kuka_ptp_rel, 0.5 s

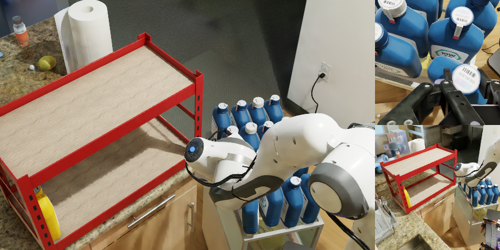R joints -16 3 -12 -138 -40 123 -50, 331 -305 91, -40 -41 -82, -75 66 3, 38. Camera 198 617 1315, 24 -65 -72, -94 -35 0

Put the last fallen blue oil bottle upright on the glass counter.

PTP_REL {A1 0.26, A2 -0.05, A3 -0.31, A4 -0.03, A5 -0.07, A6 0.03, A7 -0.11}
GRIP(0.0)
